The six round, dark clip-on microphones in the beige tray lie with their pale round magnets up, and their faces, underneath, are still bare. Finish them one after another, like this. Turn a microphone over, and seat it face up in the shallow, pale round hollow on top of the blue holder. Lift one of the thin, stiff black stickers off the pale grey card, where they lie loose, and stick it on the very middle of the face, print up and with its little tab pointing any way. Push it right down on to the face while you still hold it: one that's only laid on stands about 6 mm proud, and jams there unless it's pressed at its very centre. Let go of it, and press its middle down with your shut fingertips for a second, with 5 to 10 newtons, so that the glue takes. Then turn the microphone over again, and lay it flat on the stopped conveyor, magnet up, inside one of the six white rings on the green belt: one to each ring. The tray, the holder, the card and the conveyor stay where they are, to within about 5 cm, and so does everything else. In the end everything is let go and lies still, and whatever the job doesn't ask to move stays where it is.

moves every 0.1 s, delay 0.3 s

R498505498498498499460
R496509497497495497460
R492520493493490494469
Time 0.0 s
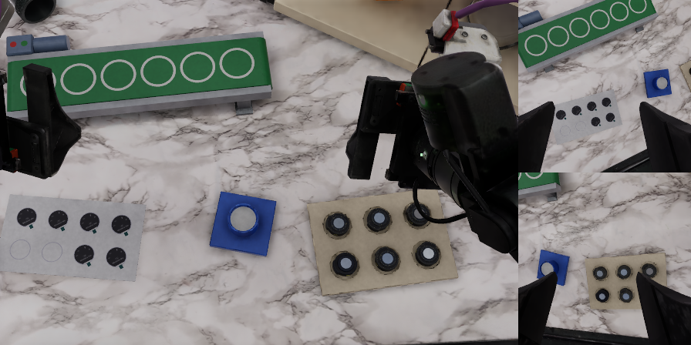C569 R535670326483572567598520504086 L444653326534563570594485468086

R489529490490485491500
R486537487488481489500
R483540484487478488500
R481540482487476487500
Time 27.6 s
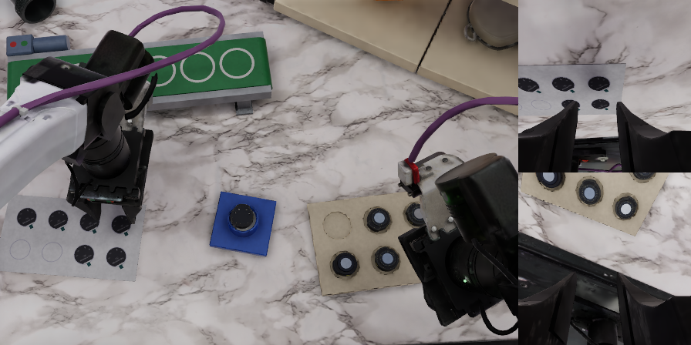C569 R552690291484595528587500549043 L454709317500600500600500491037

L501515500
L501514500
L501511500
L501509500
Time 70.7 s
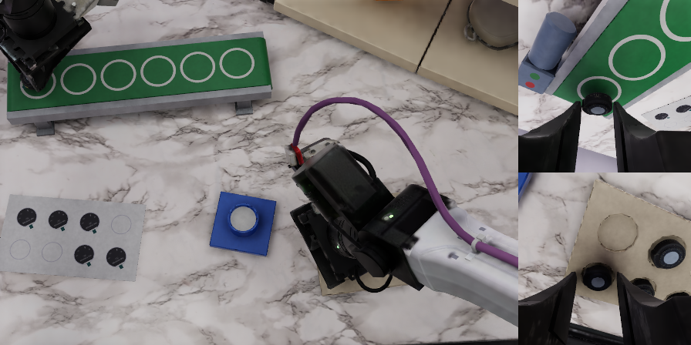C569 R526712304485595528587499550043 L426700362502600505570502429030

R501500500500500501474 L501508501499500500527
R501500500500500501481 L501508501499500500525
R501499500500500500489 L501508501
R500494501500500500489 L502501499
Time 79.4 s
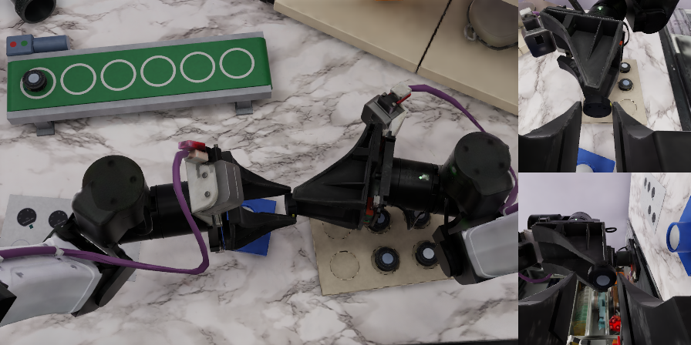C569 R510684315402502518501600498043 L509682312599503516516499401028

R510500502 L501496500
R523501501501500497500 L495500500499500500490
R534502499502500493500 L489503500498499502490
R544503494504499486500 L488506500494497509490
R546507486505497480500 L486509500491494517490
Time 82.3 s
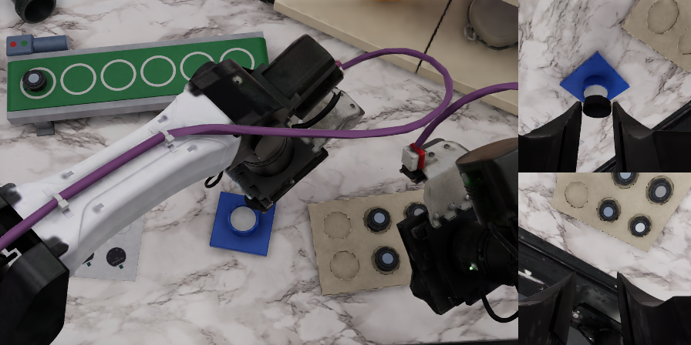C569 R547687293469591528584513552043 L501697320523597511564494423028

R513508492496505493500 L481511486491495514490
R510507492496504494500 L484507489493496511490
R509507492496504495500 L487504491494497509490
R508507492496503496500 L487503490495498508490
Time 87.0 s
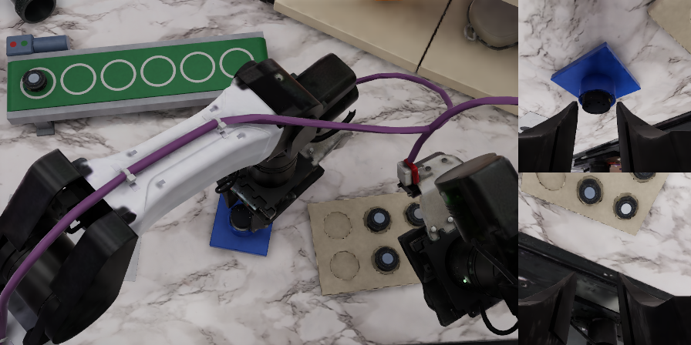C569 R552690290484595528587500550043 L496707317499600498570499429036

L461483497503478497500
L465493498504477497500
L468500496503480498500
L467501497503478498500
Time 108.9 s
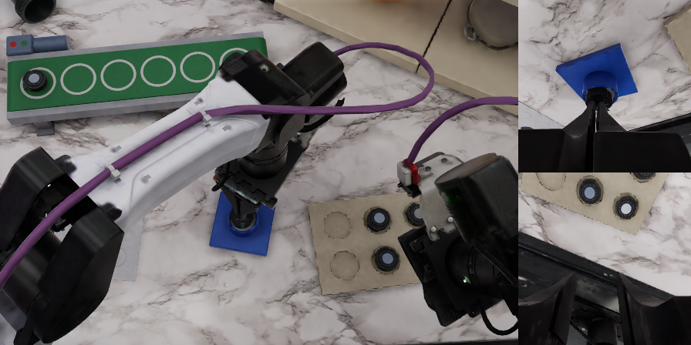C569 R552690290484595528587500550043 L496705318501600500584499445000

R488500506 L455475502508510492500
R483499509501502501500 L458482503509512491500
R480497513502503501500 L459487501508513492500
R472495520504505502500 L459488501507513491500
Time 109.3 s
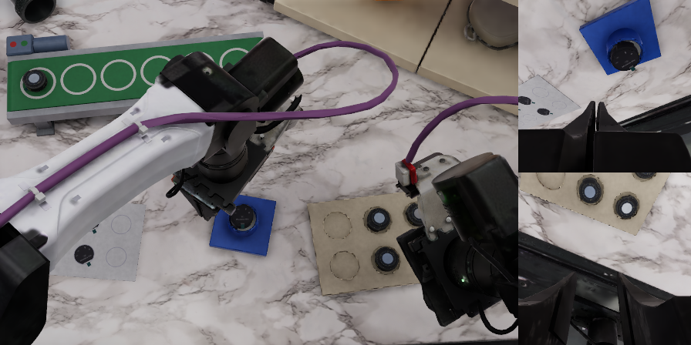C569 R551690290484595527587500550043 L483697315505600505581499441000

R465495524505506502500 L461487502508514490500
R460496527505507502500 L461488502508514490500
R457497529505507502500 L460490500507514491500
R455497531506508502500 L461490499507515491500
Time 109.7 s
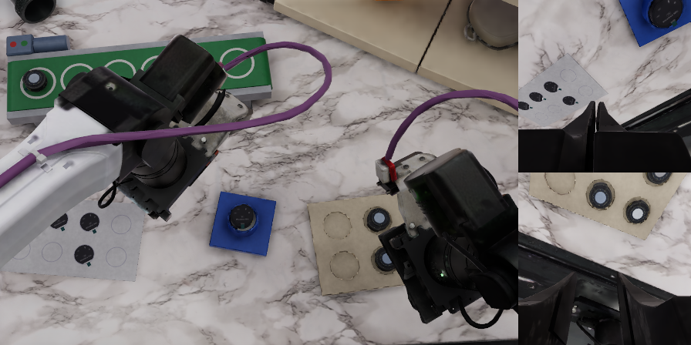C569 R548692291485596523587501550043 L470693314511599511576499435000

R455496530506509502500 L463492499507515491500
R454497530506509502500 L469494498506515491500
R454498530506509502500 L475495498505514492500
R455498529505509502500 L481496499504513493500
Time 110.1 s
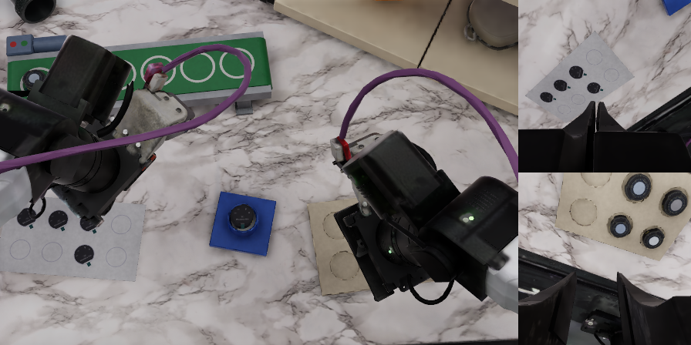C569 R535693297487596524588500547043 L454688314520596519570500429000

R455500528505508502500 L487498498502512494500
R455500528505508502500 L490499497501510494500
R456500526505508501500 L493500495500509494500
R456502526504508501500 L495501494499507495500
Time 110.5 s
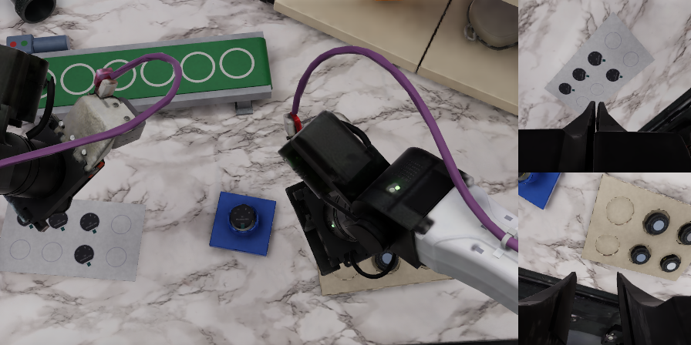C569 R523694303488596525591500542043 L445686314526594524565501424000

R458503523504508501500 L497501493499506496500
R464504519503507500500 L499501493498505496500
R475503513503506499500 L500501493498504496500
R480502510502505499500 L501501494497503496500
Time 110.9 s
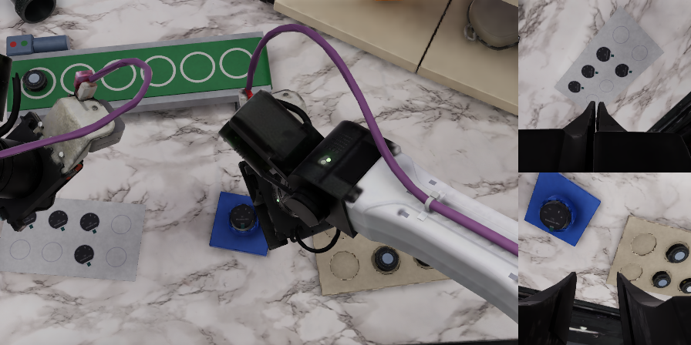C569 R508696311488595528593501537043 L440685314530592526560503420000

R484502508502505499500 L503502494497503496500
R485502508502504499500 L504502493497502497500
R487503507502504498500 L503502494497502497500
R489503505502503498500 L503502494497502497500
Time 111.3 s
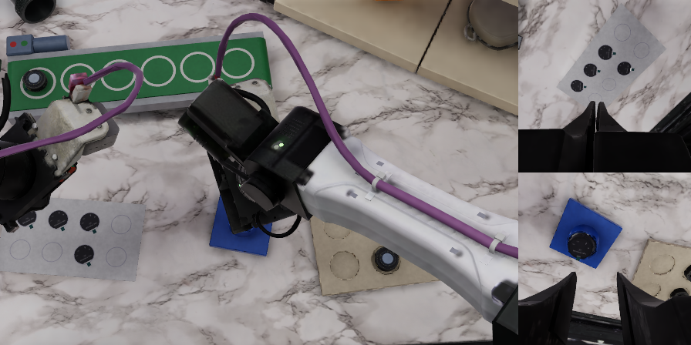C569 R500698315489595529594501533043 L439685314531591526558503419000

R492500503502503498500 L503502495497501497500
R494501502502502498500 L502502496497501498500
R494502502502502498500 L501502497
R493505503502502499500 L501502498
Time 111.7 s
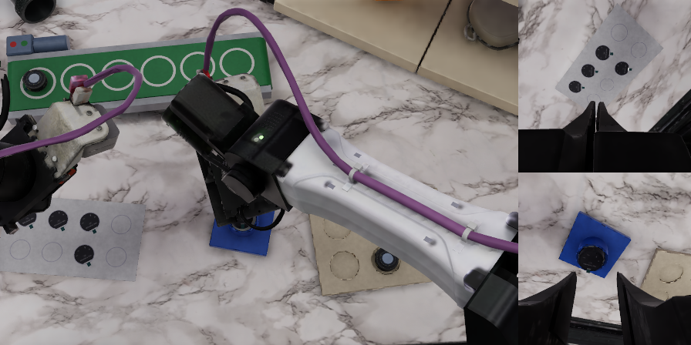C569 R496700317489595529595501531043 L440685314533591525557502418000

R493506503 L500501500
R494503503
R494500503503501500500
R493498503503501500500
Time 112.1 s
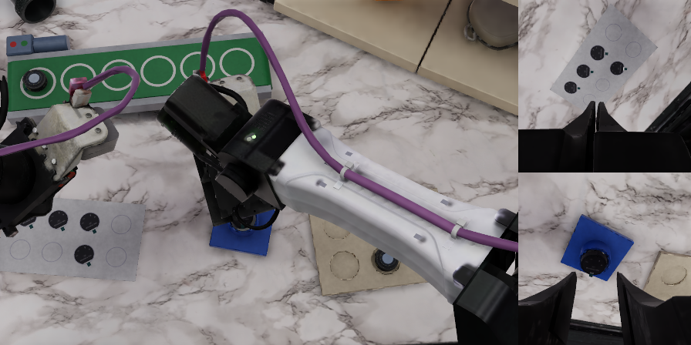C569 R495701317491595529595500530043 L440685312535591523556499417000

R493498503503501500500
R493498504503501500500
R495498503503501500500
R497499502
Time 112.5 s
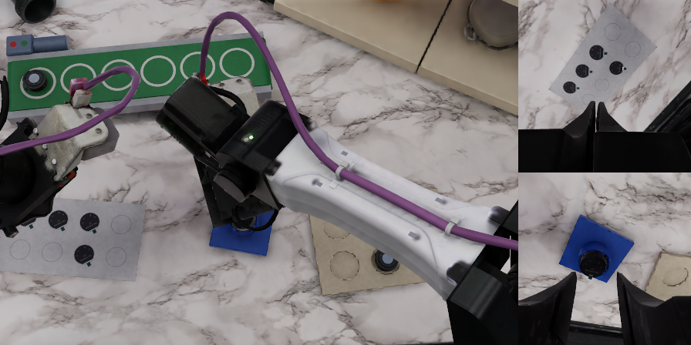C569 R495702317491596528595500530043 L440686312535591522556499417000

R499499502
R500499502
hold
hold
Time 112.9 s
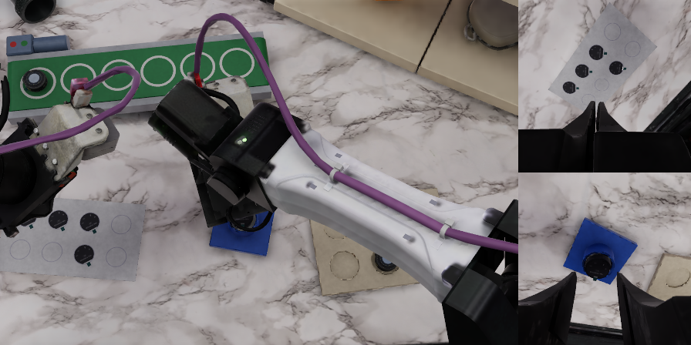C569 R494702318492595530596499530043 L440686312535591522556499417000

hold
hold
hold
R500503500
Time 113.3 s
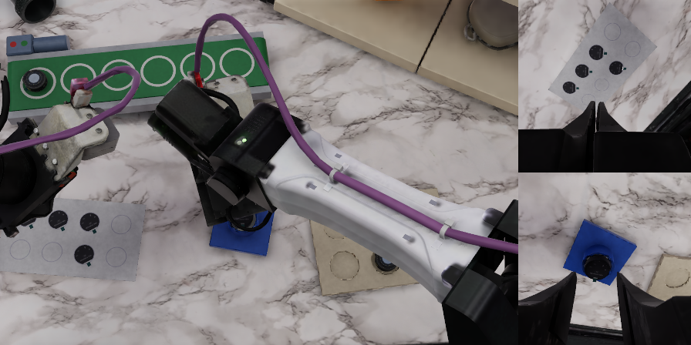C569 R494702318492595531596499529043 L440686312535591522556499417000

R500507500
R499509499
R501512498
R502515497
R504516495
R505517494498499497500
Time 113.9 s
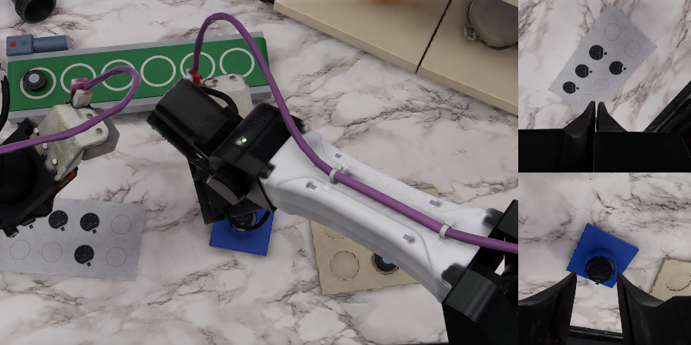C569 R493701319490594532596500529043 L440686312535591522556499417000

R506517494497499497500
R506515494498500497500
R506513494498500497500
R507512493498500497500
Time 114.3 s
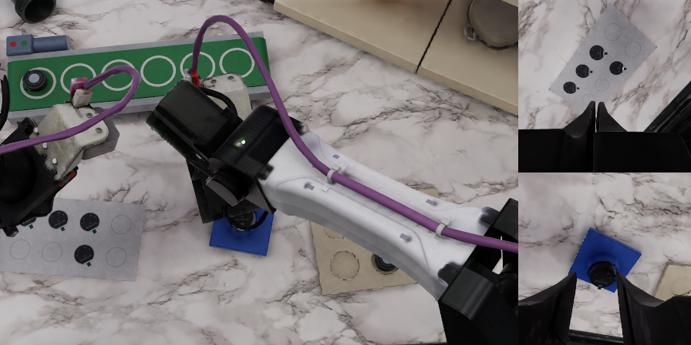C569 R492703320489594533596501529043 L440685312535591522556499417000

R506511493497499497500
R506511493497499497500
R505509494498499498500
R504506495
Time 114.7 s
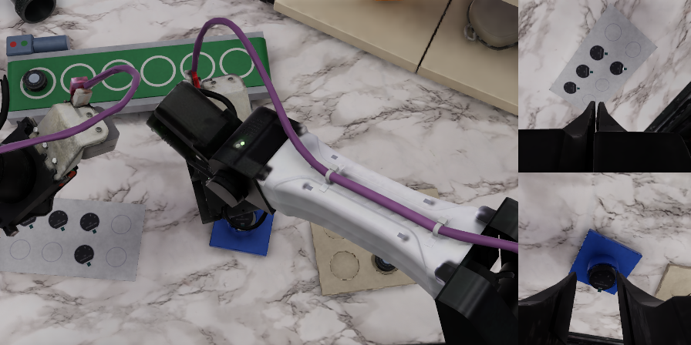C569 R492704320489594533596501529043 L440685313535591522556499417000

R502503497
hold
R498497501
R498497501
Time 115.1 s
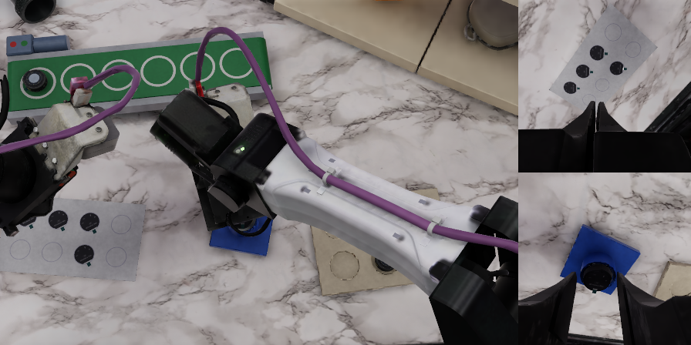C569 R494706318492595531596499529043 L440685313535591522556499417000

R499498501
R499498501
R499498501
R499498500
R500498500
R500498500
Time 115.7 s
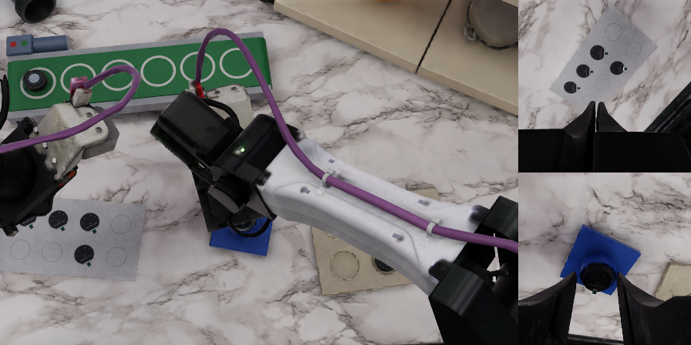C569 R494707318492595531596499529043 L440685313535591523556499417000

R500498500
R500498500500500500474 L500500500500500500540
R500498500500500500474 L500500500500500500540
R500498500500500500481 L500500500500500500540
R499498500500500500489 L500500500500500500519
R500498500500500500489 L500500500500500500515
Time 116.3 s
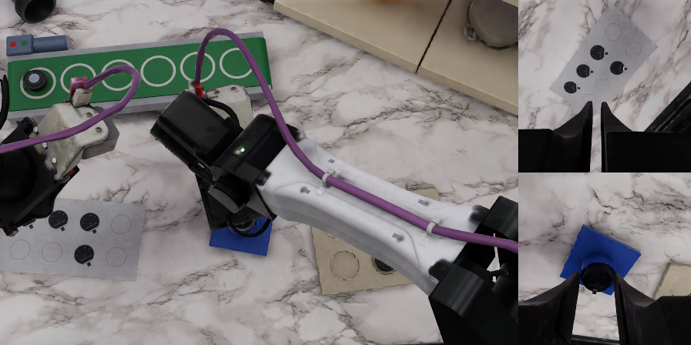C569 R494707318492595531596499529033 L440685313535591523556499417021

R500498500500500500489 L500500500500500500507
hold
hold
hold
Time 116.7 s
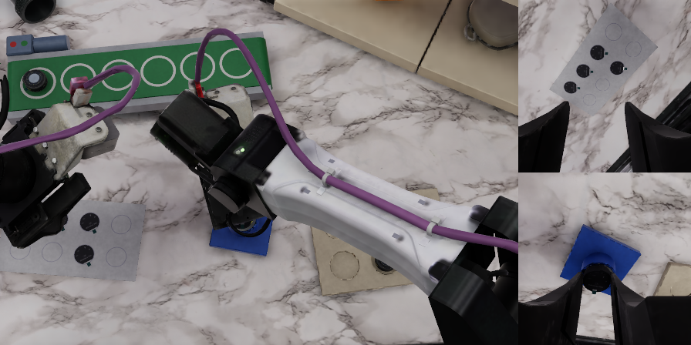C569 R494707318492595531596499529029 L440685313535591523556499417054

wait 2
R499493501 L503500500501500498500
R498488502 L507500499502501496500
R498482502499501504490 L514499499503502493500
R500479501498501508490 L521499498504504490500
R503481498496501514490 L531498495505505484500
R506478499495502521490 L539498492506506480500
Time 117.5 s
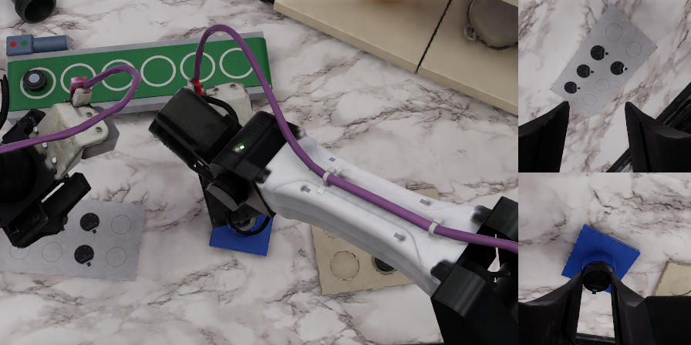C569 R493705318491595531596499530029 L440685313535591523556499417055

R508480501495503525490 L544498491506507478500
R505483504495503528490 L546496493507507476500
R499486504495502530490 L547495494507508476500
R496487502495501531490 L547495495507508475500
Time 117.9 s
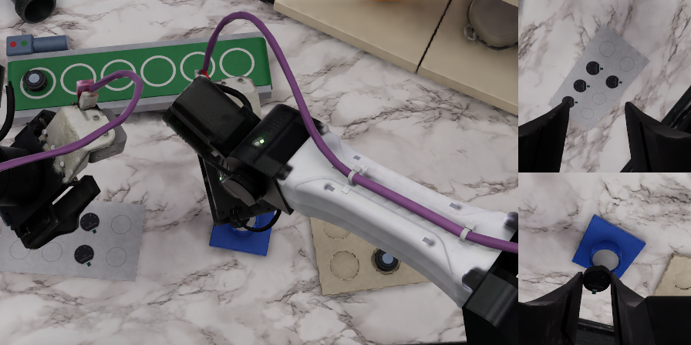C569 R494699317481594527595511529029 L446685313544586526553499415055

R495486501496501531490 L548494495507508475500
R495483502496502532490 L548493495508508474500
R495481502496502533490 L547492496508508474500
R496480503496502533490 L547491496508508474500
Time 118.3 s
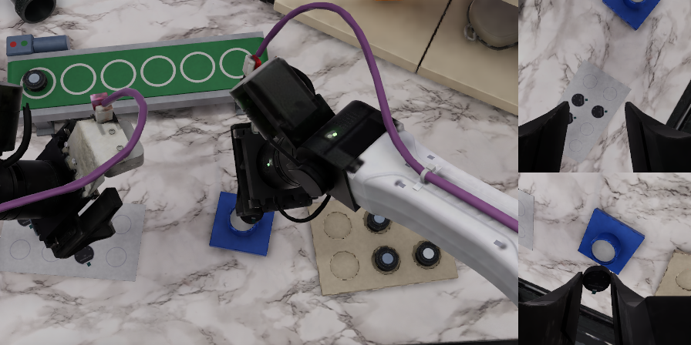C569 R497696317460589522591535524029 L457685312560575528547496412055

R497481502496502533490 L547489498509509474500
R498481501496502534490 L546489497509509474500
R499480500496502534490 L546487497509509474500
R500479500496502534490 L545486497510509474500
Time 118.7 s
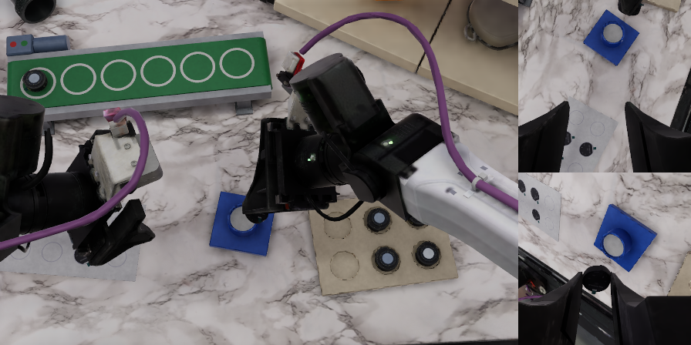C569 R499694316439577518579558519029 L469685311575560528540494409055

R501477501497501534490 L545486498510509474500
R502476500497501535490 L544487498509509475500
R503476499498500535490 L543486498510509475500
R504475498498500534490 L542484498511509475500
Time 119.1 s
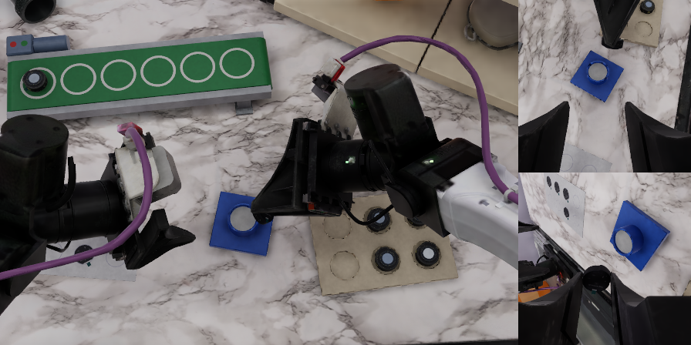C569 R501692315422561517563577510029 L481685311587542527532494406055

R502477499500499527490 L530482498510507480500
R504480498500499526490 L526481498510506481500
R506486497499499525490 L522479497510506482500
R507492496498499521490 L518484495508505485500
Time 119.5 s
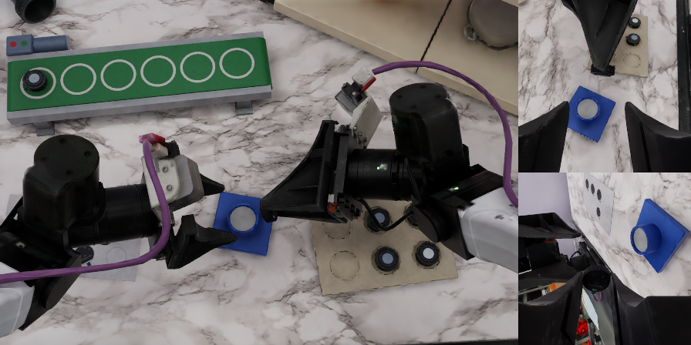C569 R503689315409538518539592504029 L493686311594525522525493403055

R510491495497499522490 L515490492505506488500
R510486495498500524490 L513489492506505488500
R510487495500500521490 L509490492505504490500
R509489494500499515490 L509493492503503493500
